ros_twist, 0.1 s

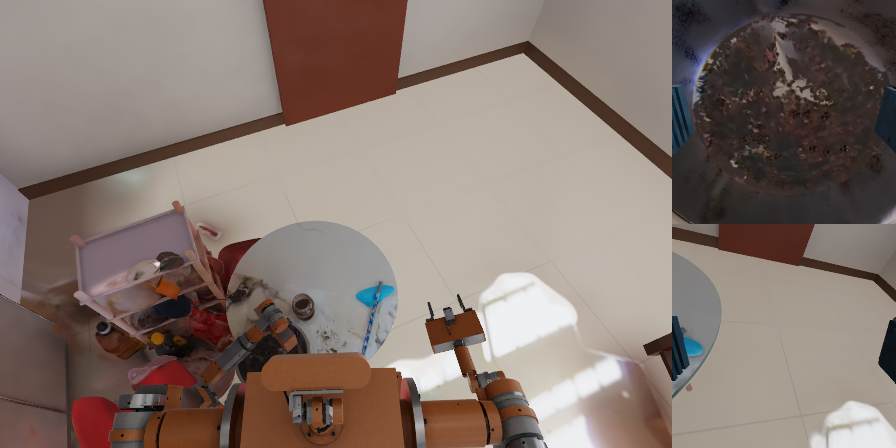R 391 -382 258, 94 2 -35, 13 -95 29, 88. L 339 174 117, -2 0 -100, -74 -68 1, 86. Camera -81 -42 1470, 55 1 -83, -3 -100 -2

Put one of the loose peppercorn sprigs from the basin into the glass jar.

right_twist: {linear: {x: 0.000, y: 0.000, z: 0.000}, angular: {x: 0.00, y: 0.00, z: 0.00}}
right_gripper: {position: 0.088}
left_twist: {linear: {x: -0.011, y: 0.046, z: -0.039}, angular: {x: -0.11, y: 0.09, z: -0.71}}
left_gripper: {position: 0.086}
